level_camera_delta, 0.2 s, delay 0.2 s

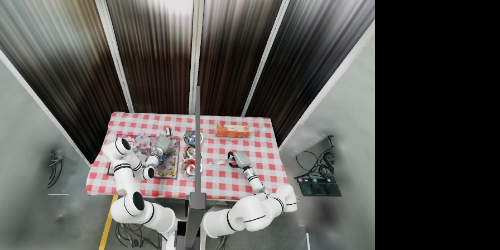R 288 1277 591, -73 67 12, -19 -37 91, 24, tips -22 99 110, -39 119 135, -35 88 77, -47 85 61, -66 89 51. L -110 1229 646, 6 100 8, 44 -9 89, 97, tips 9 74 136, 22 157 141, 29 86 94, 42 85 73, 60 88 60. Camera 1352, 2 83 56, 100 -2 0

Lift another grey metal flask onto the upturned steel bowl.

R500500500500500500476t500500500i500500500 L493500473507534505506t500501500i500500500
